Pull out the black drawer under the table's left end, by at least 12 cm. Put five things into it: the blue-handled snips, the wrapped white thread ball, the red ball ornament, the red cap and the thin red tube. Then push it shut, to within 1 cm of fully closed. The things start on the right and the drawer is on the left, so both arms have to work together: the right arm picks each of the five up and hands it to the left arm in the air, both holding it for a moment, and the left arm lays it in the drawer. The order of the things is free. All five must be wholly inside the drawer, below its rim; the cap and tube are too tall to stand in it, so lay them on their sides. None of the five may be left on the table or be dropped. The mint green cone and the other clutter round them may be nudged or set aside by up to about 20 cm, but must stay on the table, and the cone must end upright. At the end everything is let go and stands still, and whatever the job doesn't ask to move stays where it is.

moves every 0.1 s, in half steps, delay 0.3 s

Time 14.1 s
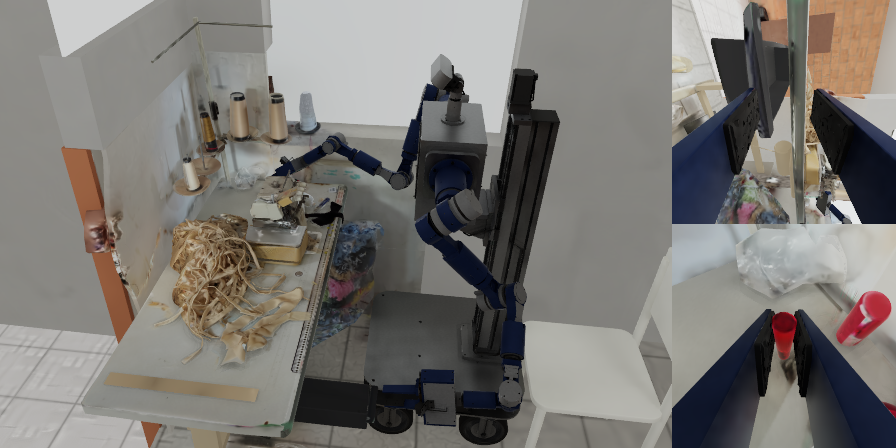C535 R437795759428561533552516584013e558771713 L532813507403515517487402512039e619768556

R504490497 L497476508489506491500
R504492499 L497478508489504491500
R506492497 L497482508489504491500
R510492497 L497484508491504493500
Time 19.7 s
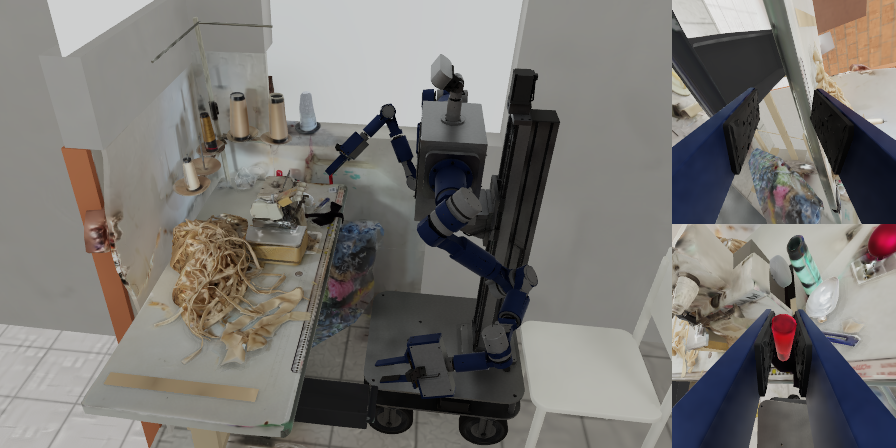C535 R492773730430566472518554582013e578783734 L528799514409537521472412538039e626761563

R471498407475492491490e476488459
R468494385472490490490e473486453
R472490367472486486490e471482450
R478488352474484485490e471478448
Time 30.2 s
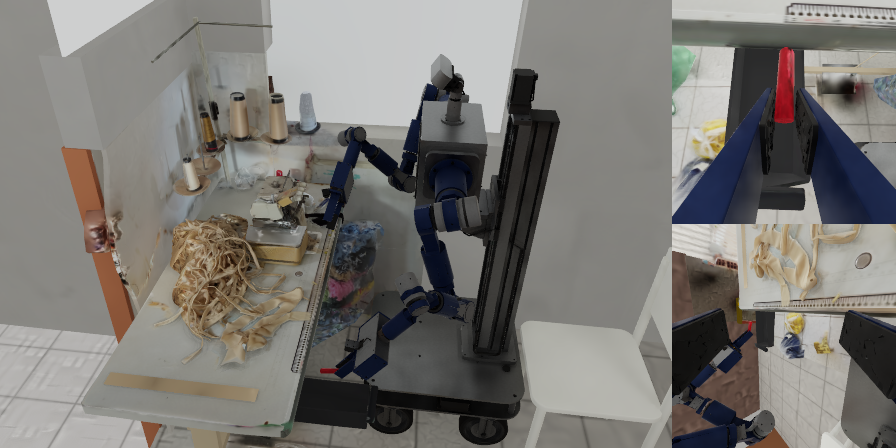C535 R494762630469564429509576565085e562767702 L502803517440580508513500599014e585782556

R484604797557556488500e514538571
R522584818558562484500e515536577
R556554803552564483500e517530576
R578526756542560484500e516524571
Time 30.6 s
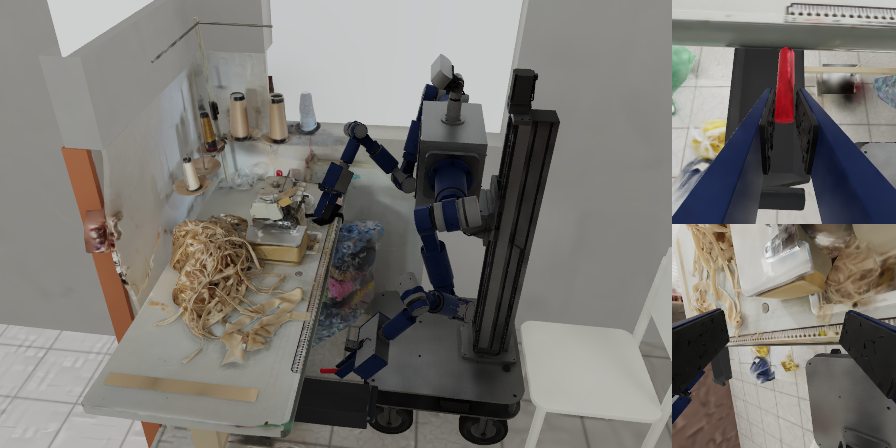C535 R487779671457581461531554578085e563771710 L502803517440580508513500599014e585782556

R577508689533548487500e512516557
R553500610519530493500e509510535
R522500541506512497500e504504514
R503500508
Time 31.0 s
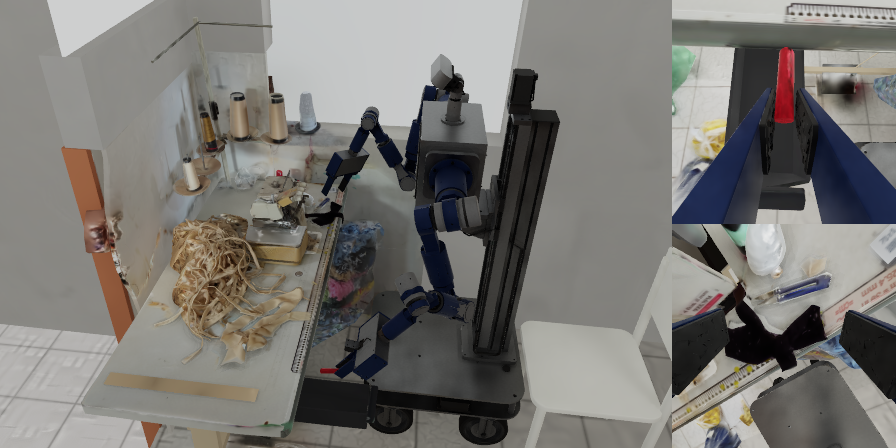C535 R498789729462592510569521569085e566777725 L502803517440580508513500599014e585782556

hold
hold
hold
R495502505502502502500e500500500
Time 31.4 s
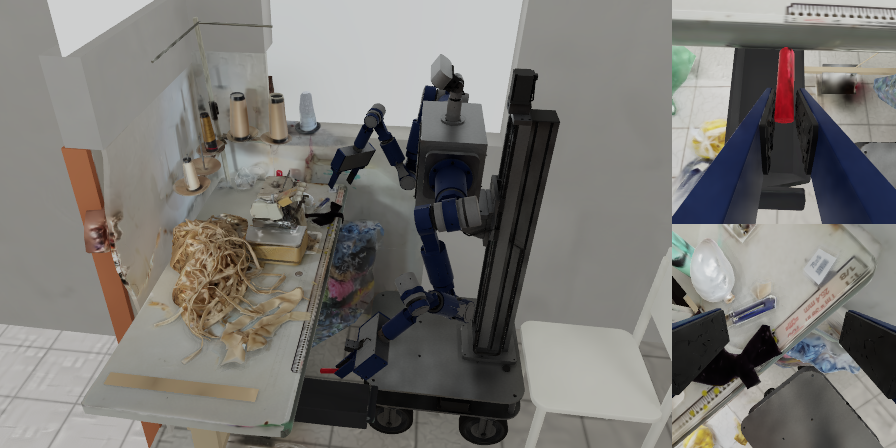C535 R503789738465592519576516563085e567778728 L502803517440580508513500599014e585782556

R476502515504506501500e494498499
R451504529506510503500e481492497
R429504544511514507500e475488495
R415506556517516506500e469486494
R404504562521516507500e465480493
R400502564523516509500e462478491
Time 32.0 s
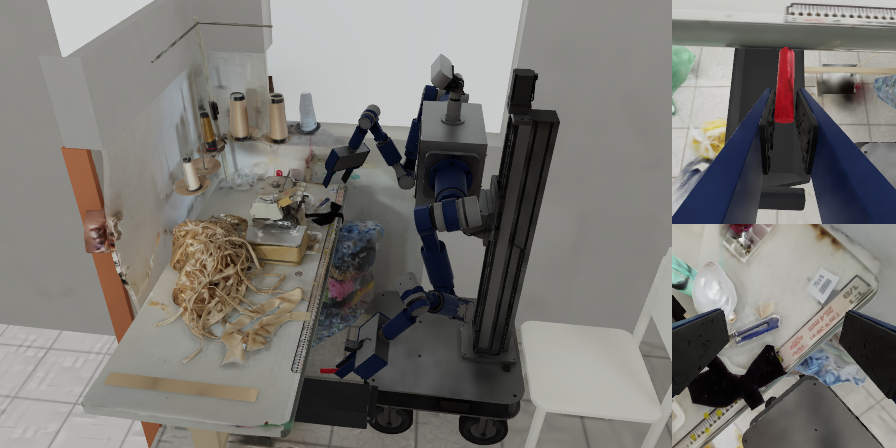C535 R496790743465590524578514560085e565777728 L502803517440580508513500599014e585782556

R398500565527512508500e462476491
R399496560529506508500e462476491
R404492552529502508500e464476491
R409490541529500508500e467476492
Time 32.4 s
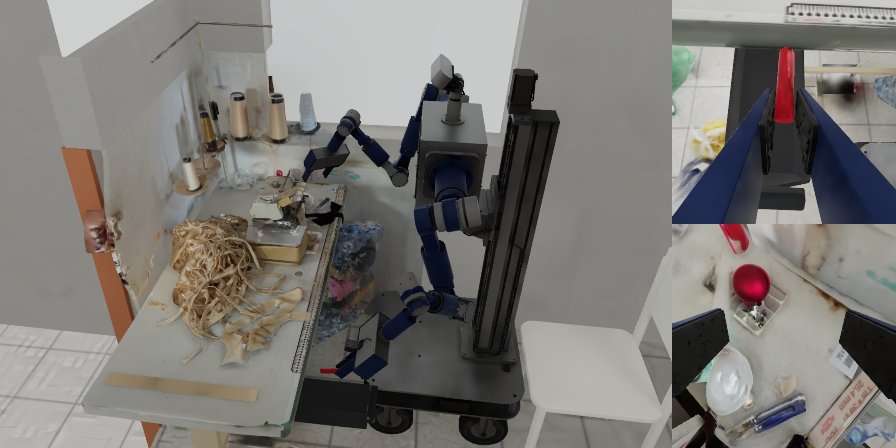C535 R476791757464583543585510553085e558773727 L502803517440580508513500599014e585782556

R417488528527496506500e471478492
R432488517523494505500e477480493
R449490511517494504500e483486496
R471494506508496503500e490492497
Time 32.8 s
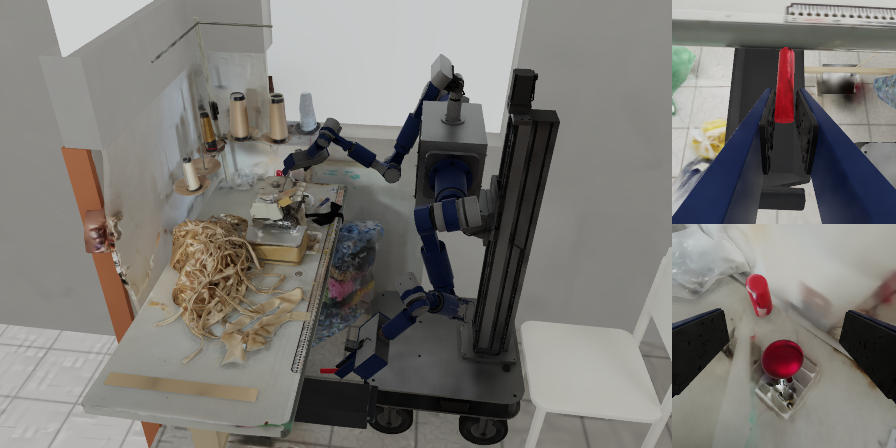C535 R456790767460569560585503553085e551769725 L502803517440580508513500599014e585782556

R488496502e496498499
hold
hold
hold
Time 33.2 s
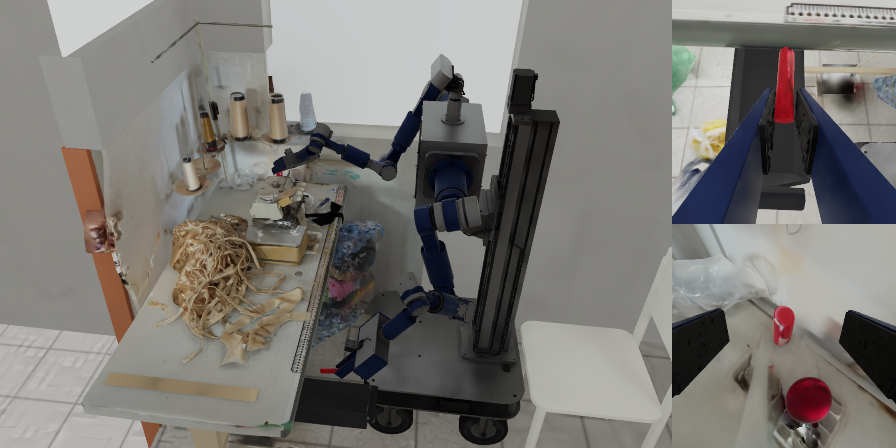C535 R447788769456562565583500556085e547766724 L502803517440580508513500599014e585782556

hold
R500504502500500500460 L496510501
R498508502500500500460 L492522501
R497508505500500500478 L488526502
R497508505500500500492 L488526502
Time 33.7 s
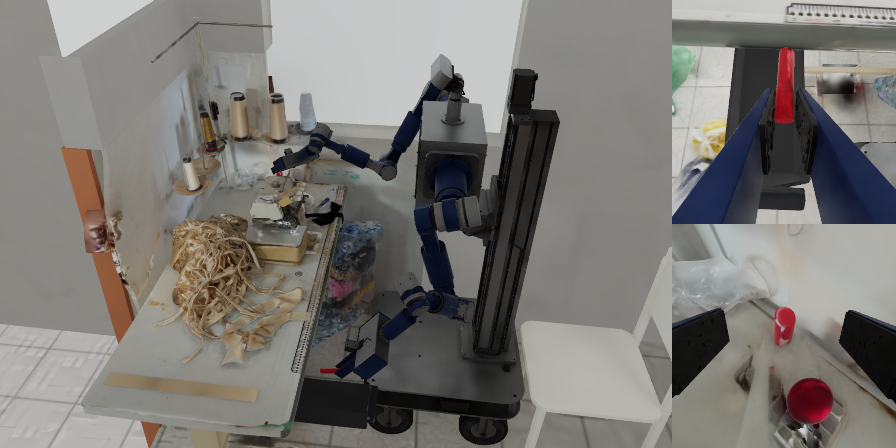C535 R447788769456562565583500556074e547766724 L502803517440580508513500599014e585782556

R499506504 L492520501
R497506505 L492520501e486502516
R497508505 L490524501e484502518
R497508505 L488524502
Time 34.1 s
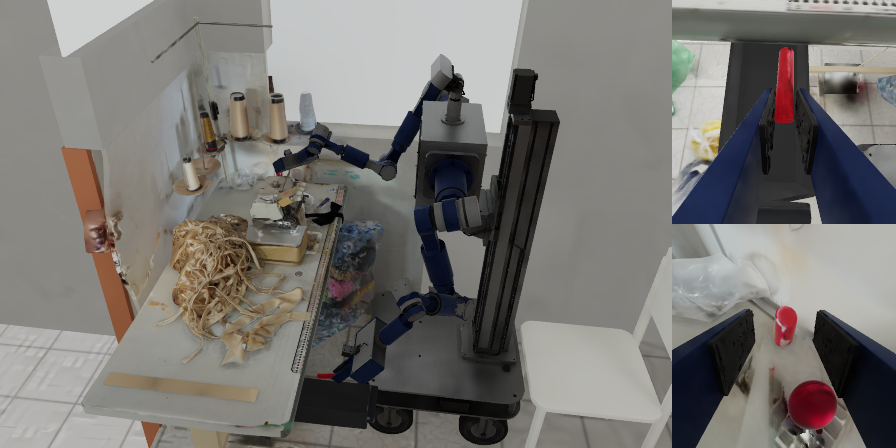C535 R446790769456562565583500556043e547766724 L500808517440580508513500599014e585782559

R497508505 L488524502
R497508505 L488526502
R497508505 L488526502
R497508505 L488526502
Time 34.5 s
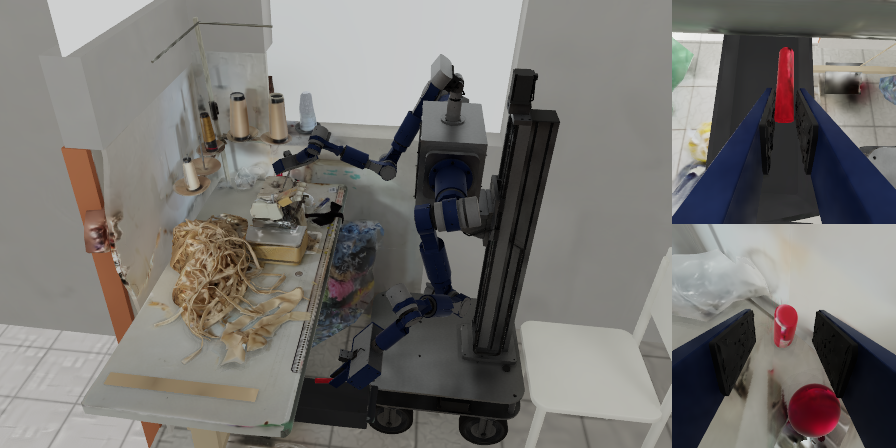C535 R445791770456562565583500556042e547766725 L498813517440580508513500599014e583782563

R497508505 L490522501
R497508505 L488520504
R495510507 L482520502
R495510509 L480520503
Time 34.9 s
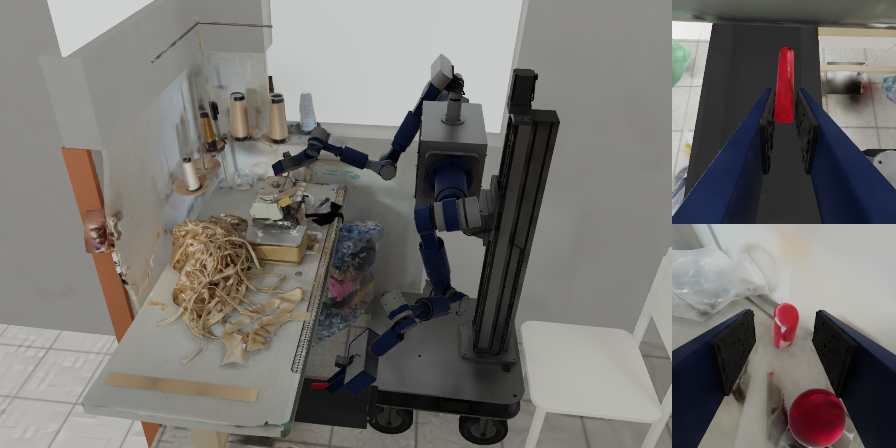C535 R445793771456562565583500556042e547766726 L496818518440580508513500599014e583782565

R495510509 L480520503
R495510509 L480520503
R497508505 L484514502
R495506507 L482510502
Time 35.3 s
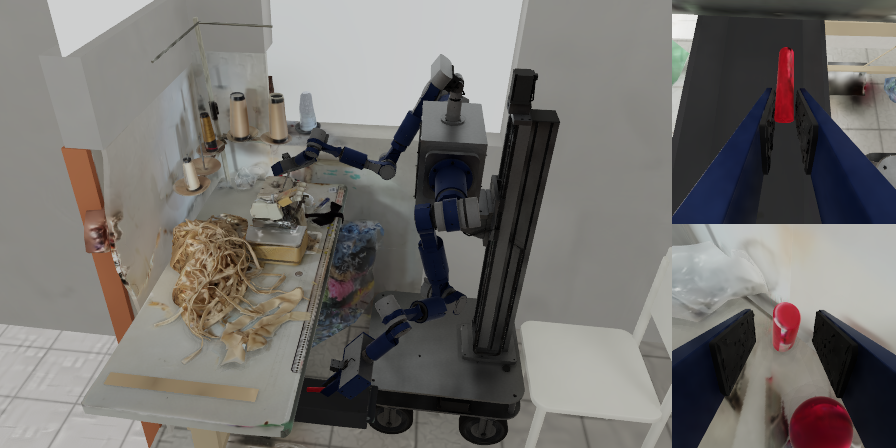C535 R444796773456562565583500556042e547766727 L492823518440580508513500599014e581782566

R495506509 L476508503
R495508509 L472508504
R493508509 L472510504
R493508509 L474510504
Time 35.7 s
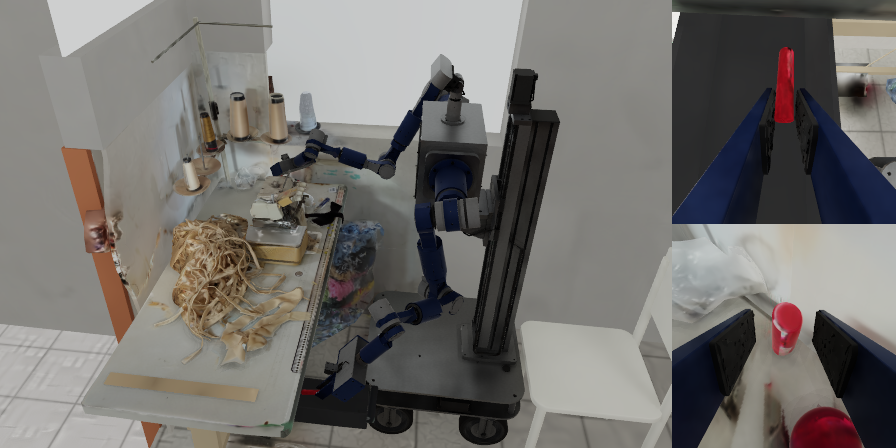C535 R443797774456562565583500556042e546766727 L489826519440580508513500599014e579782566

R495508509 L474508504
R495506507 L472508504
R495506507 L472508504
R497506506 L476508503
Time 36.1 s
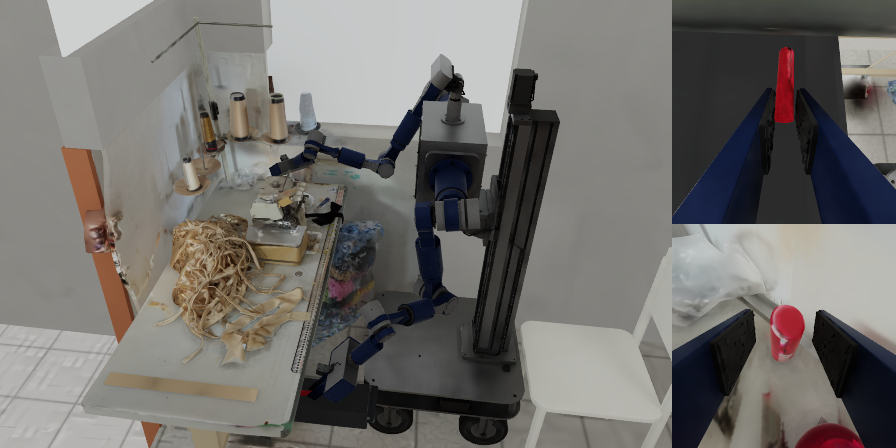C535 R442799776456562565583500556042e546765728 L483828520440580508513500599014e575783566

R499504504500500500460 L486504502500500500514
R498500500500500500460 L496500499500500500507
R500500500500500500476
R500500500500500500476
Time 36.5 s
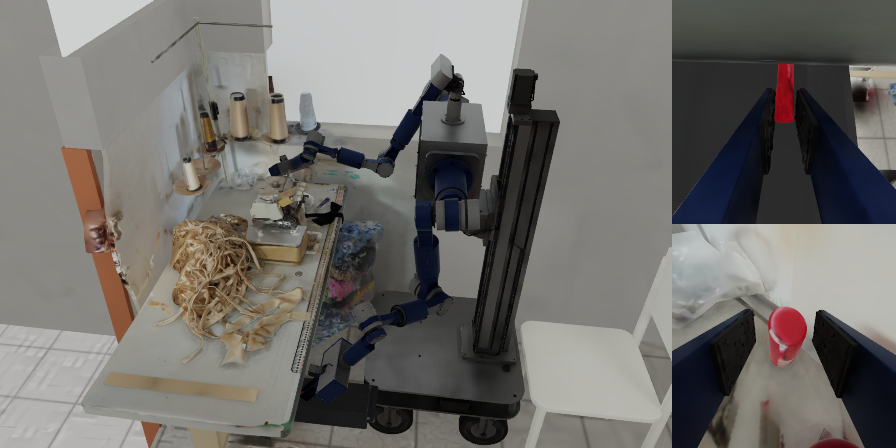C535 R441800777456562565583500556033e545765729 L478830521440580508513500599017e572783566

R500500500500500500476
hold
hold
R500490500 L506490499
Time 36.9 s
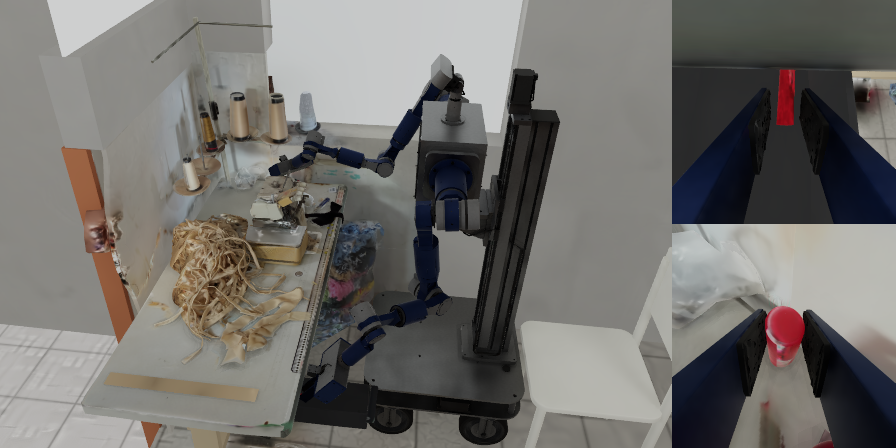C535 R441800777456562565583500556024e545765729 L478830520440580508513500599022e571783566

R500480500 L512480498
R500476500 L514476498
R502480500 L514482498
R505486495 L514482498
R511488488 L516478498
R513488488 L516476498
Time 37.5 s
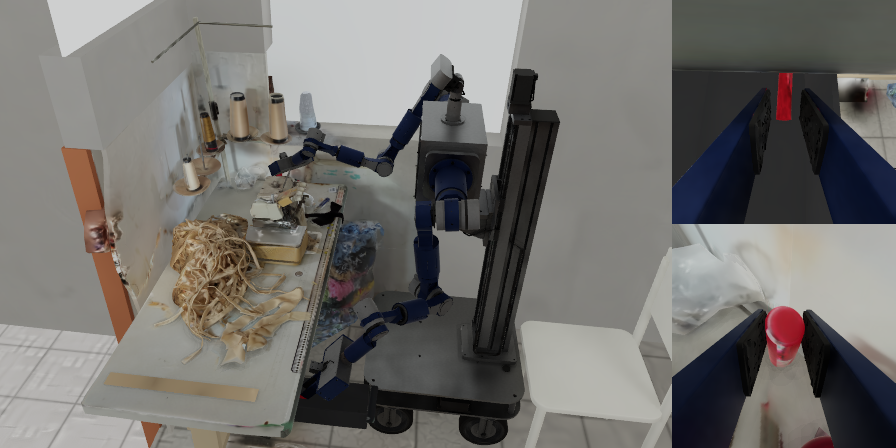C535 R441796777456562565583499556024e545765729 L480826520440580508513500599021e572783566

R513490488 L516476498
R513488488 L516478498
R512488486 L516478498
R511490488 L514480498
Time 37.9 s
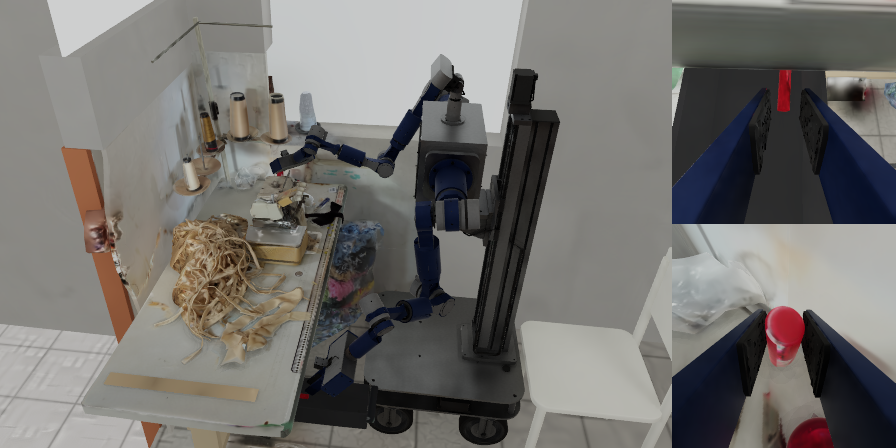C535 R443793775456562565583500556024e545765728 L483821520440580508513500599021e573783565

R513492488 L514480498500500500529
R514490486 L516478498500500500529
R514492486 L516478498500500500509
R512492486 L514480498
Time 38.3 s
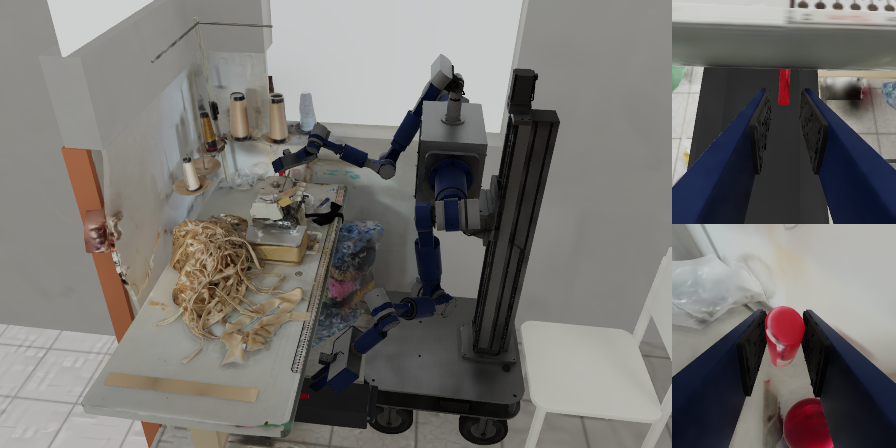C535 R445791773456562565583500556024e547766727 L486817519440580508513500599031e574783564

R513492488 L514482498
R511492488 L512484498e492500501
R511494490 L510484499e490500501
R509494491 L508484499
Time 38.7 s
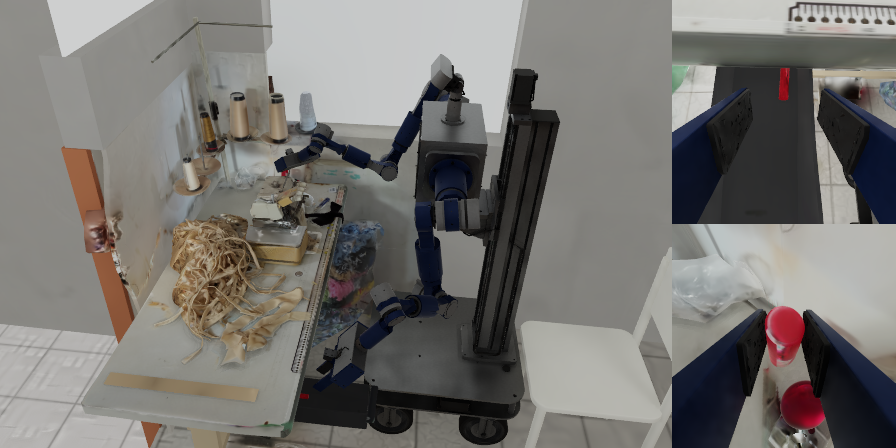C535 R448789770456562565583500556024e548767725 L489812519440580508513500599050e575783563

R505496495 L506492501
R505498493 L504494499
R509496493 L506494499
R509496493 L506494499
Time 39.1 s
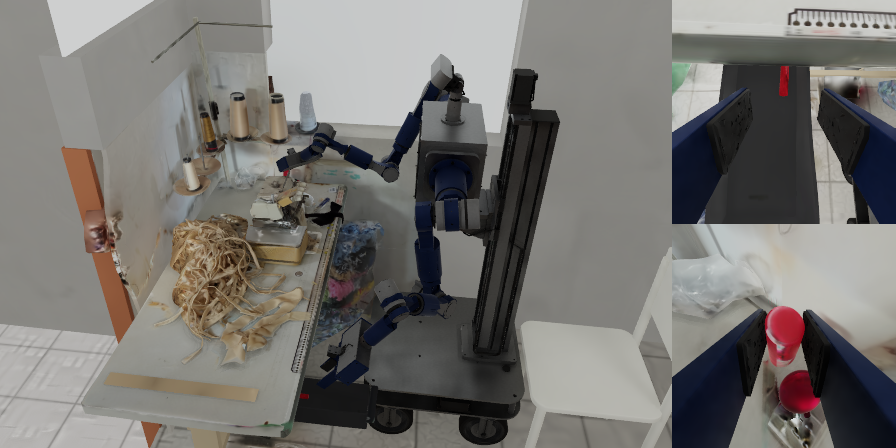C535 R450788768456562565583500556024e549767724 L491809519440580508513500599050e574783562

R507496493 L504494499
R507496493 L504494499e486500504
R505496493 L504494499e485500506
R505498495 L502494500
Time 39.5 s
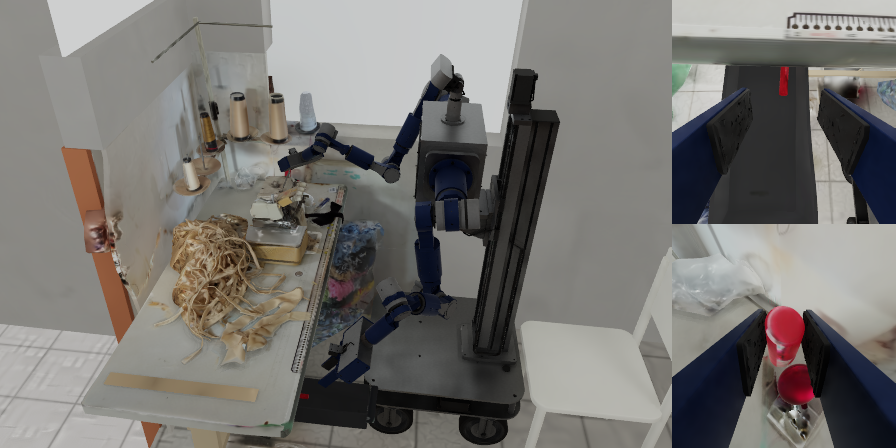C535 R451787767456562565583500556024e550768723 L492808519440580508513500599050e574783562

R505498495 L502496500
R505496495 L502496500
R505496495 L502496502
R503498495 L502496500
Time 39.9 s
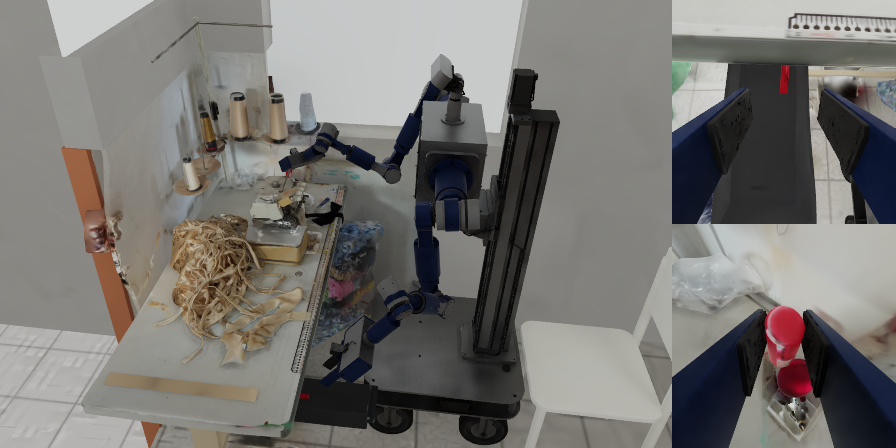C535 R452786766456562565583500556024e551768722 L493807518440580508513500599050e572783562

R505498495 L502496500
R505496495 L504496499e486500504
R505498493 L504496499e485500506
R505498493 L502494500
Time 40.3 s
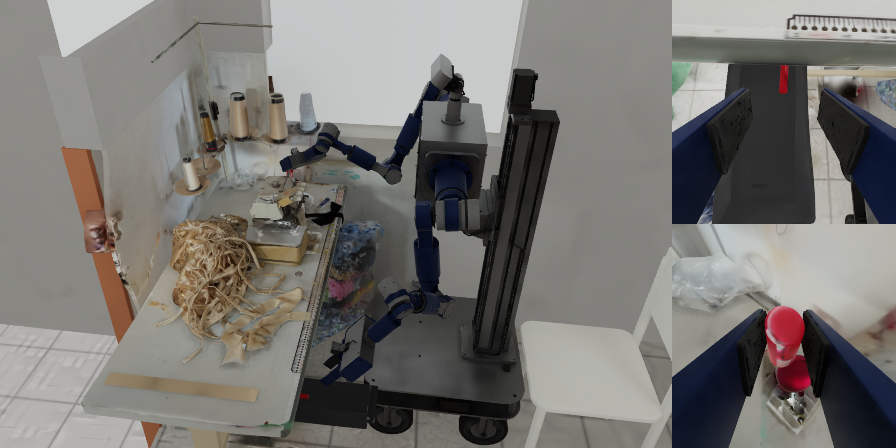C535 R453786765456562565583500556024e551768722 L494806518440580508513500599050e572783562

R503498495 L502496500
hold
hold
hold
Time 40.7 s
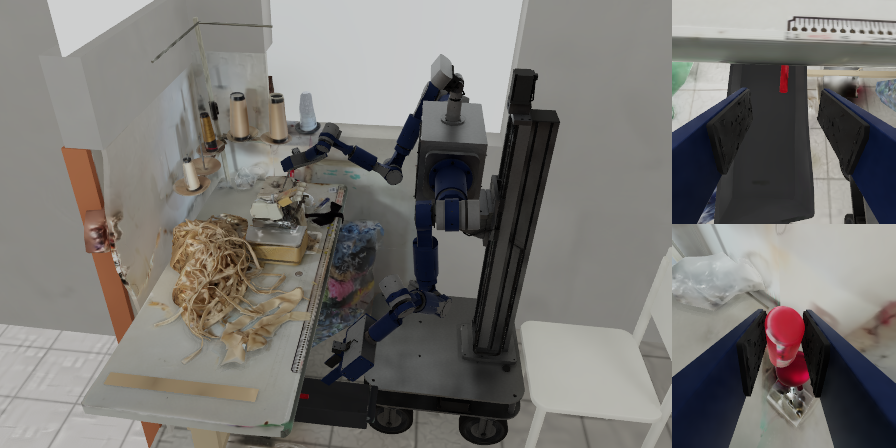C535 R454785763456562565583500556024e552768721 L494805518440580508513500599050e571783563

hold
R506498497498500500490e502502502
R518498487494498497490e505504505
R535496473485494494490e509508509
R551494457479488491490e514512514
R563492441476480489490e517514518
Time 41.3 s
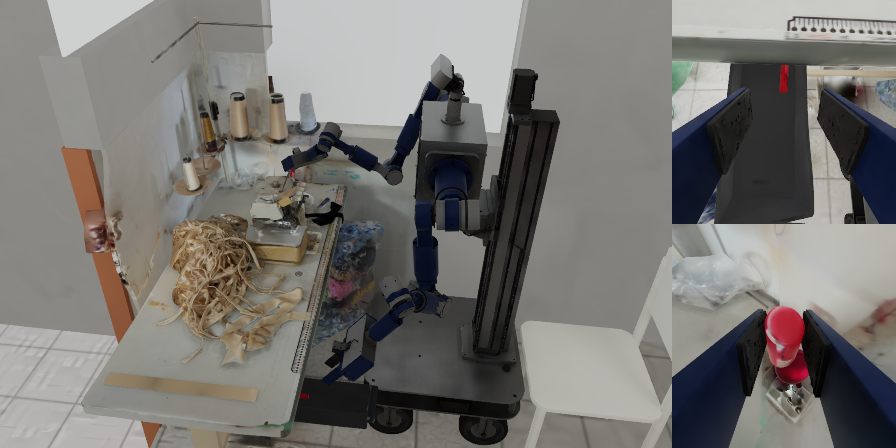C535 R456785762456563564583500556024e552769721 L494805518440580508513500599050e571783563

R571490426476472487490e519516520
R577488417478466487490e519514520
R583484414482462488490e521514517
R584486418486460490490e519514518
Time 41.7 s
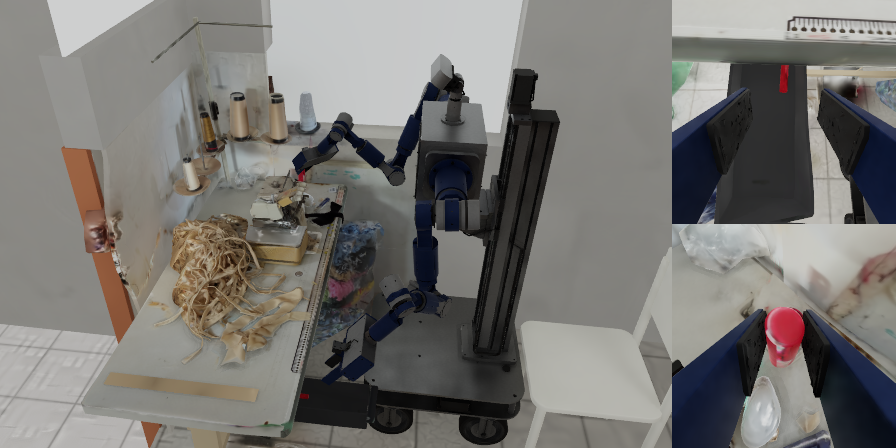C535 R467783752455575548576504565024e555771724 L494805518440580508513500599050e571783563

R577488431491462491490e516512516
R562490449495470493490e512508513
R538494470497482496490e507504507
R515500490498492500490e505504503
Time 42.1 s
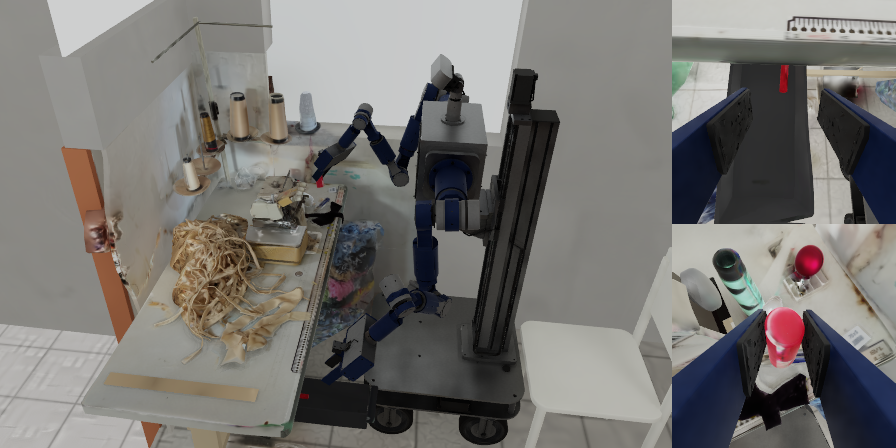C535 R484780734451584525555507583024e559774727 L494805518440580508513500599050e571783563

hold
hold
hold
hold
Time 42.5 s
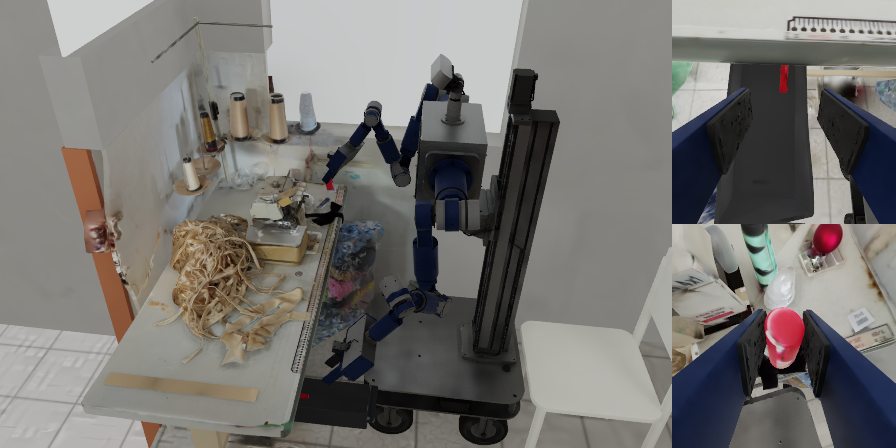C535 R491779729451585517545508589024e560775729 L494805518440580508513500599050e571783563

R493502479496496499490e497498492
R477510420486484498490e496494474
R465516345472470500490e502492453
R469512276457460498490e503488437
R489498227447454495490e504482425
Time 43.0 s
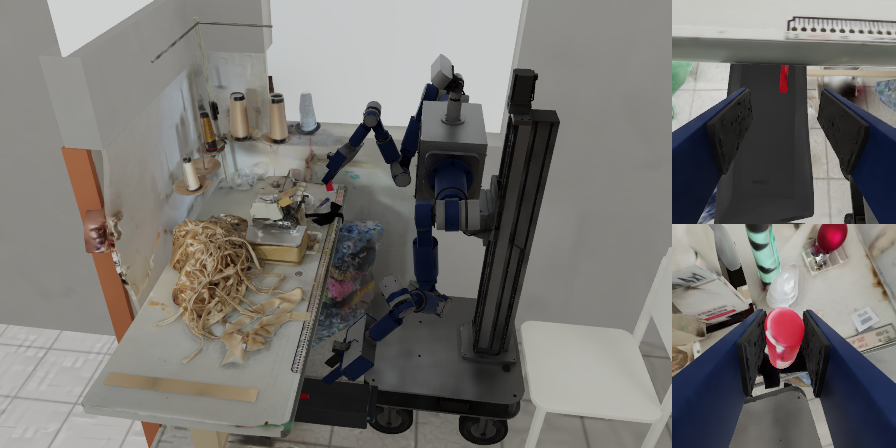C535 R489780722451586511540511591024e561774725 L494805518440580508513500599050e571783563

R514474205438454492490e505476421
R541450214436458489490e506474425
R561434251442464486490e507474434
R561436312456474486490e505478449
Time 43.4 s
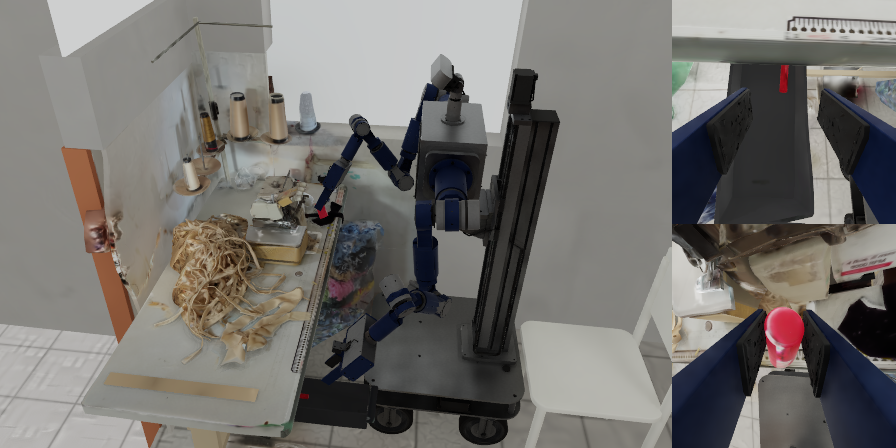C535 R485780676455584471516540590024e561771715 L494805518440580508513500599050e571783563

R541456389473484492490e504486469
R516482457490494497490e503496490
R503498492
hold
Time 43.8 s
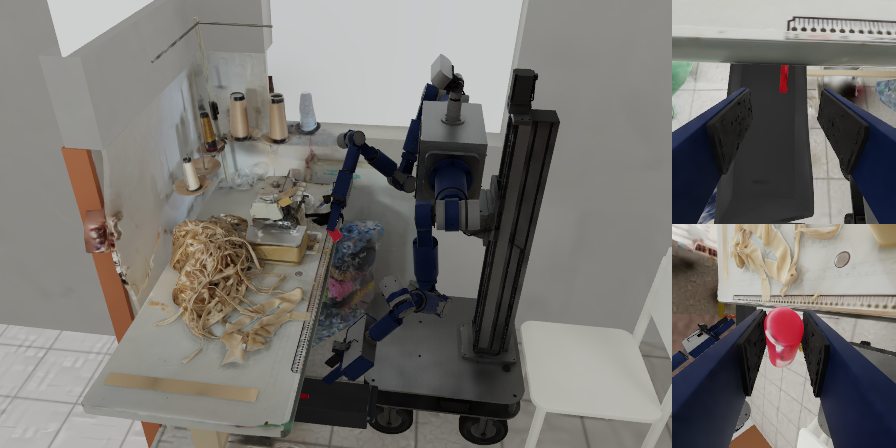C535 R496769630473569433502570571024e562767702 L494805518440580508513500599050e571783563

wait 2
L490494503500504502500e501500494
L468482515497512508500e507502481
L440464534497522519500e517502465
L422450563502532526500e527502448
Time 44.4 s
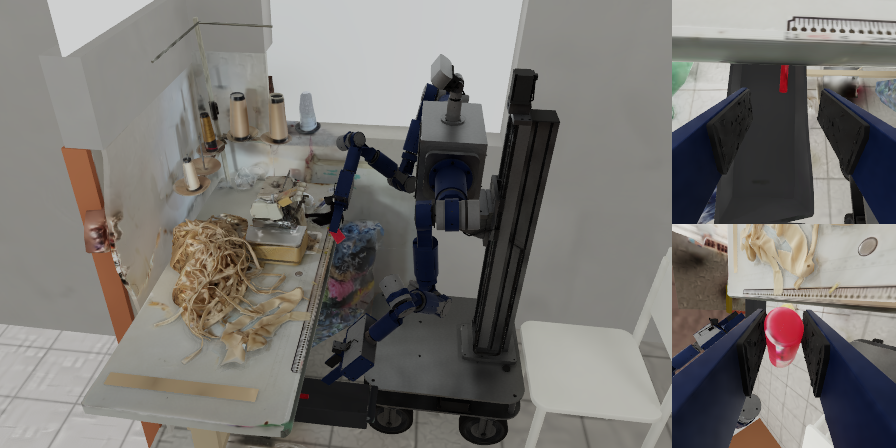C535 R497767626474567431501572569024e562766701 L494805518440580508513500599050e571783562

L419440598506542529500e533500431
L430436637512550529500e536496422
L459440671524554525500e539490416
L495444697535556517500e541484414
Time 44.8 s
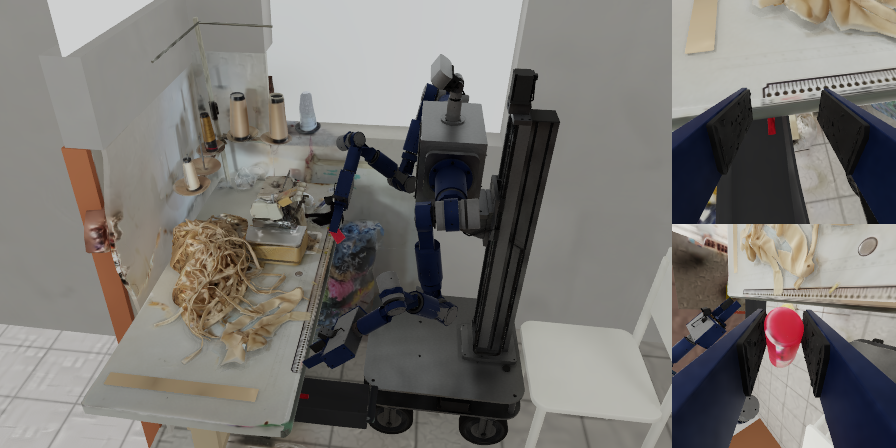C535 R497767626474567431501572569024e562766701 L480796529431570521532503595050e575783554

L536450705543554506500e536478412
L572454698548550495500e535472416
L595458679550544485500e530470421
L608460651551538475500e522468428
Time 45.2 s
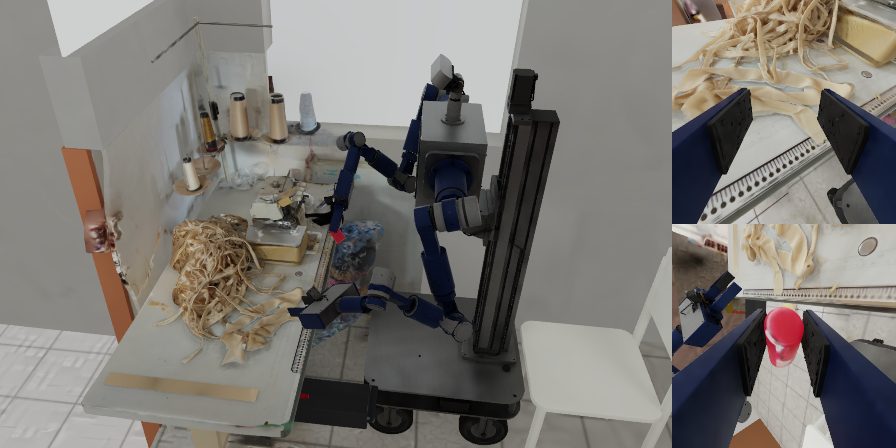C535 R497767626474567431501572569024e562766701 L474783567437549560566494575050e582781536

L605464617546530469500e518470439
L588470585536522471500e512474452
L566476555527514474500e507480465
L539486531516508484500e505488479
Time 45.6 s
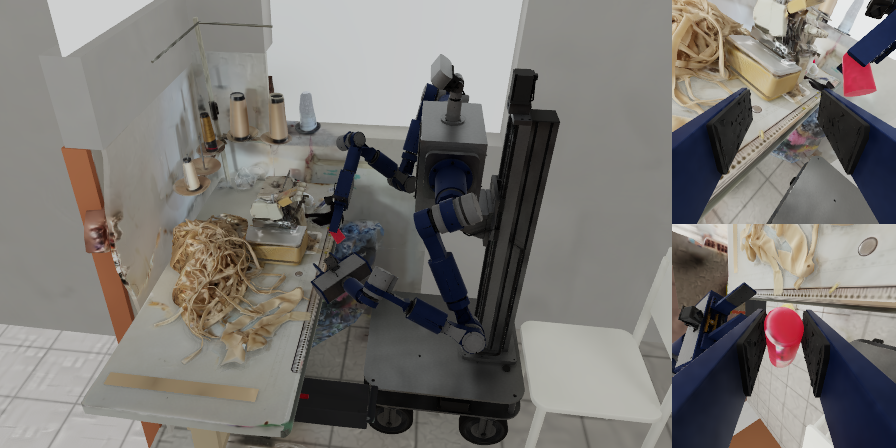C535 R497767626474567431501572569024e562766701 L493773602464526590582462543050e588775521

L514496510505504493500e501496492
hold
hold
hold
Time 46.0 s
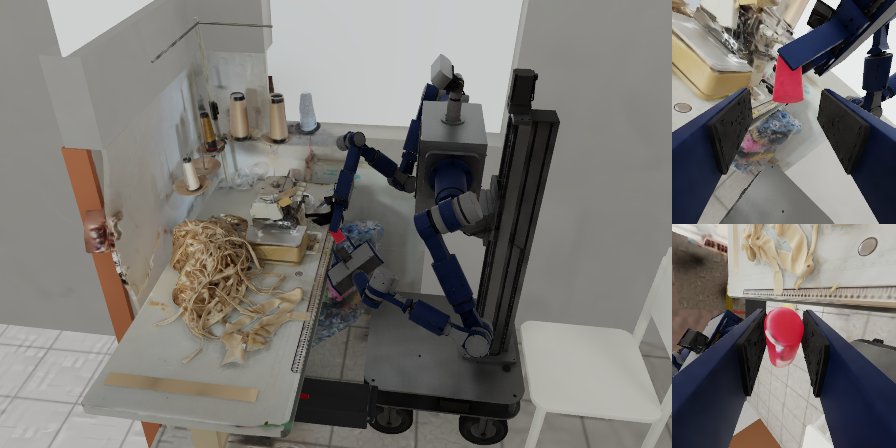C535 R497767626474567431501572569024e562766701 L505769613477514596578444527050e589771515

hold
L497504521
L493506535
L490504534
L495502521
L496502517
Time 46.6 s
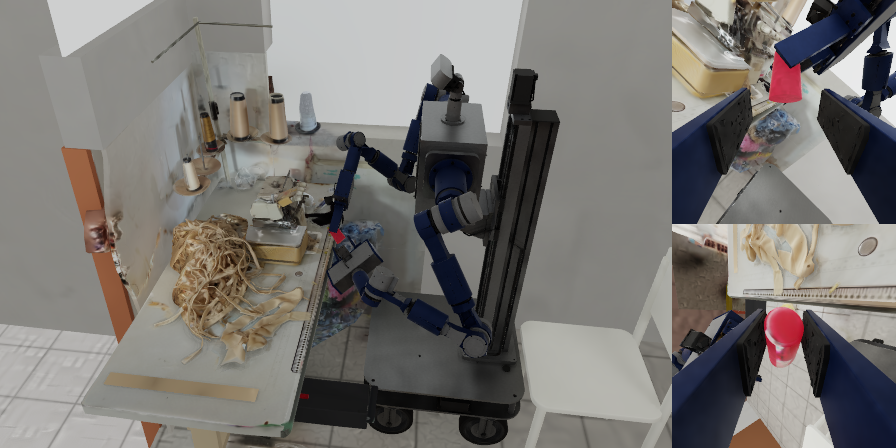C535 R497767626474567431501572569024e562766701 L505769616477515596578443527050e588772515

L494502517
L494502517
L496502513
L497500510
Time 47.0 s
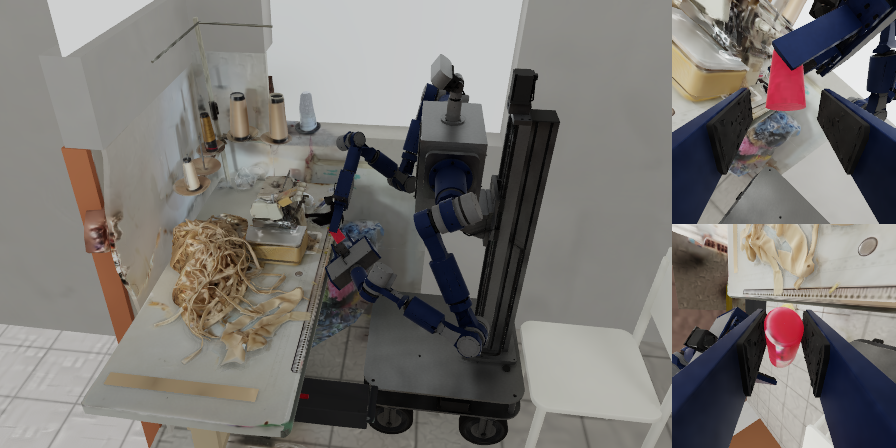C535 R497767626474567431501572569024e562766701 L504770620477515596578443527050e586774518

L497500508
L497502508
L497502508
L497500508
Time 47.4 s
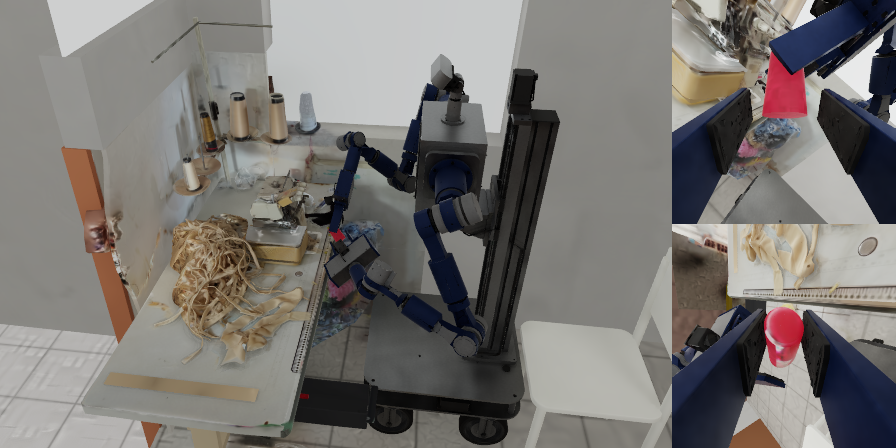C535 R497767626474567431501572569024e562766701 L503770623477515596578443527050e584775520

L499500506500498500460
L500500502500498502460
L500500500500500500469
L500500500500500500469
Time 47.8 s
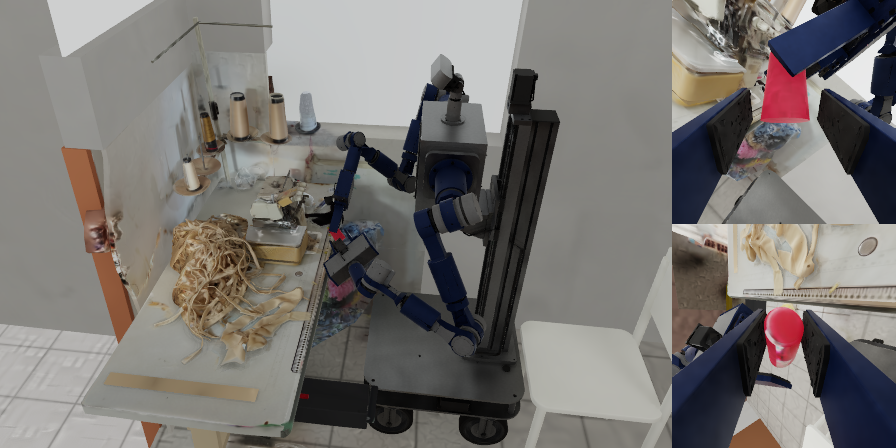C535 R497767626474567431501572569024e562766701 L503770625477515596578443527041e584776521

L500500500500500500469
hold
hold
hold
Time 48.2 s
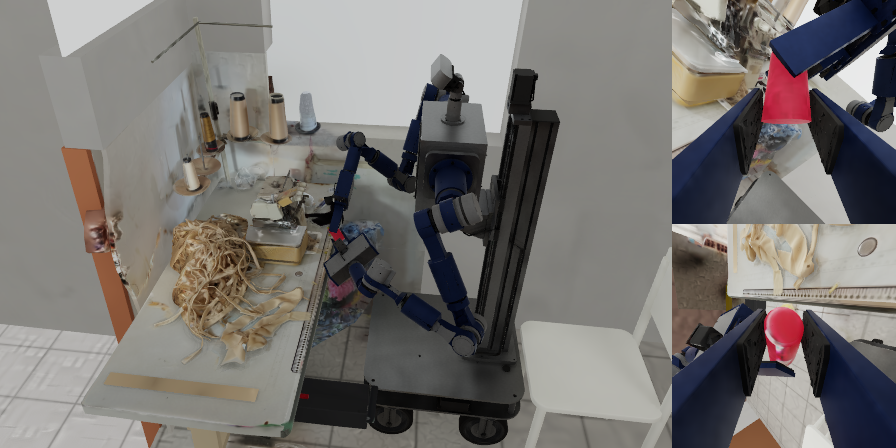C535 R497767626474567431501572569024e562766701 L502770625476515596578443528032e584776521

hold
R500500500500500500540
R500500500500500500540
R500500500500500500540
R500500500500500500523
R500500500500500500513
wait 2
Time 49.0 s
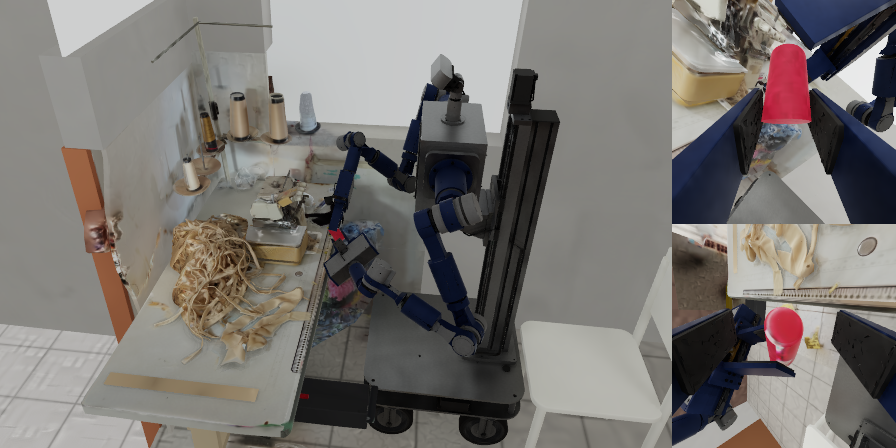C535 R497767626474567431502572569077e562766701 L502770625476515596577443528032e584776521

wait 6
L493502495498500502490e498500500
L475508481491496509490e493504505
L450516462482492519490e490506514
L429522439473488524490e484510518
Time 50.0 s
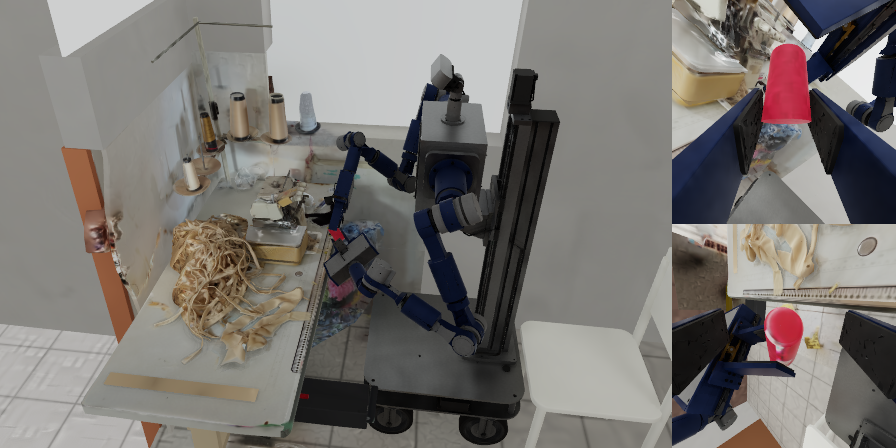C535 R497767626474567431502572569085e562766701 L502770625476515596578443528032e584776521

L409526414467482527490e479512525
L396526387462478530490e476512530
L390526360455472526490e471514536
L393522335453466523490e467514541
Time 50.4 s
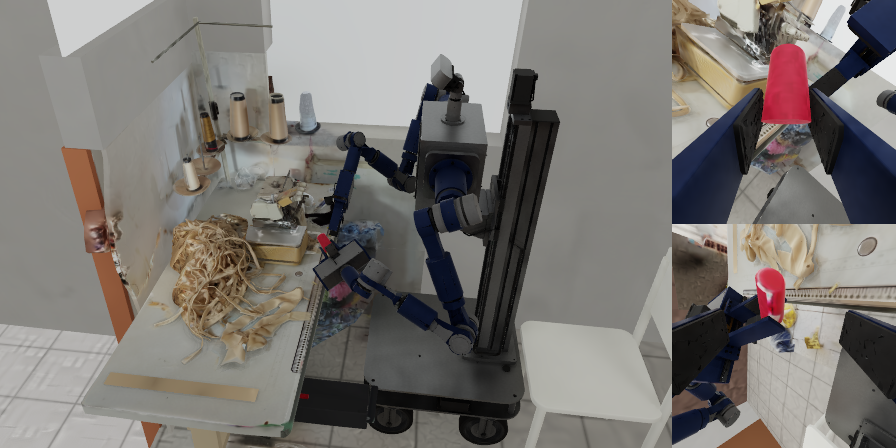C535 R497767626474567431502572569085e562766701 L491774615467525591582460541032e581778524

L405520311454462516490e464514545
L429518296457460508490e460512548
L459520290462456499490e456510550
L492524295469454492490e457508554
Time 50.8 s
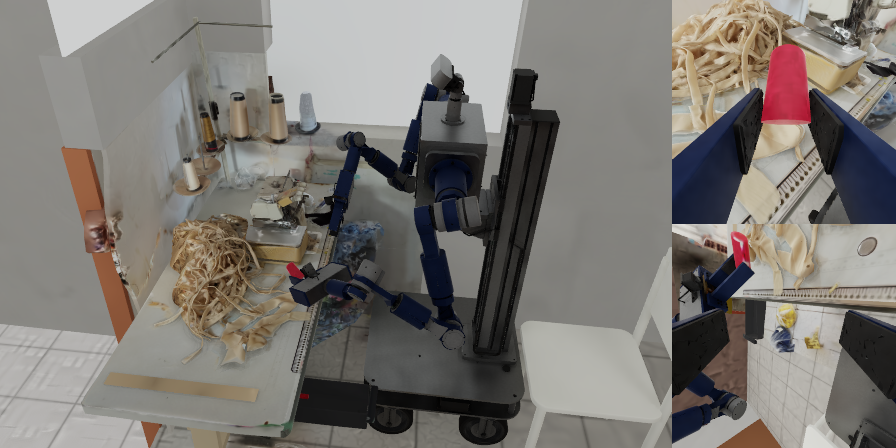C535 R497767626474567431502572569085e562766701 L469780583443545569574493566032e575780532

L526530311476456485490e457504554
L554538335485458480490e457502552
L575544369493460477490e459498552
L585548401501464476490e463496552
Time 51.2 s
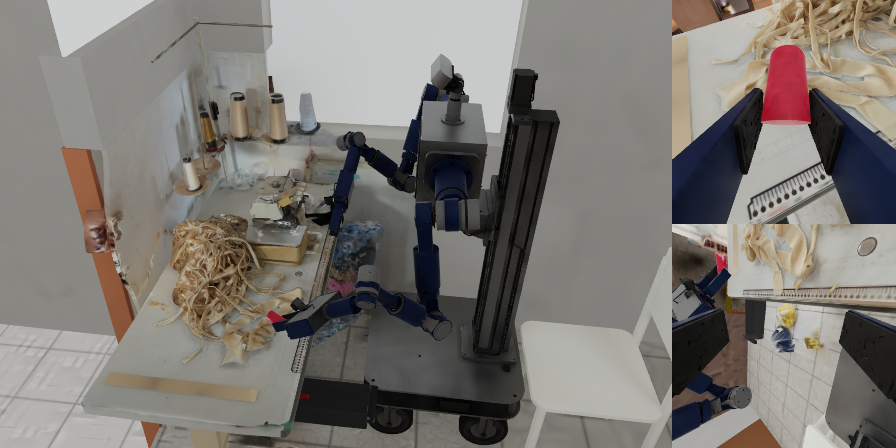C535 R497767626474567431502572569085e562766701 L463786539428561533550512586032e566782543

L588548433507468477490e466494545
L582546463509474481490e471494540
L570538482510480484490e474494534
L552528495510486486490e481494523
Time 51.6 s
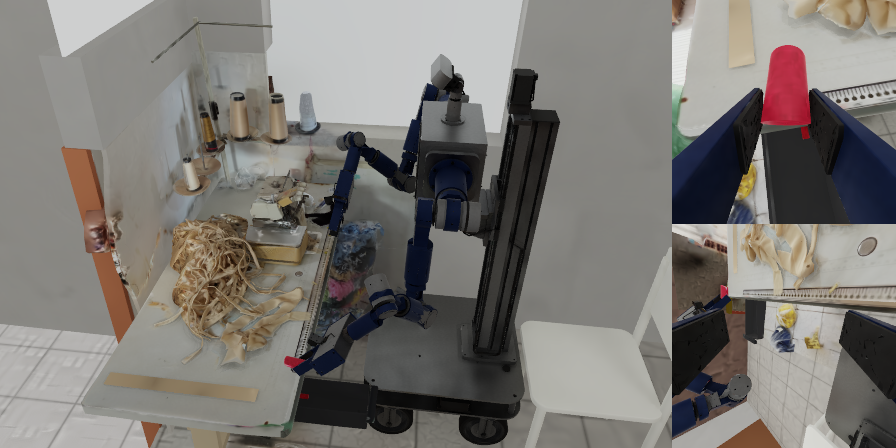C535 R497767626474567431502572569085e562766701 L479795512434574510526510596032e558782552

L530516500507492493490e487496512
L510506501e495498505
hold
hold
